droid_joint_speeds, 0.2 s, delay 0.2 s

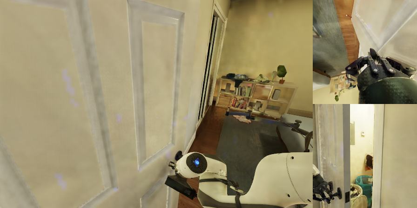R joints 75 53 -60 -119 17 154 102, 631 90 78, 33 -48 -81, 94 13 30, 22. Camera 475 636 738, 44 -81 -40, -88 -48 0

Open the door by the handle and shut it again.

[-1.54, -0.38, 1.32, 0.48, 0.54, 0.17, -1.10, 1.00]
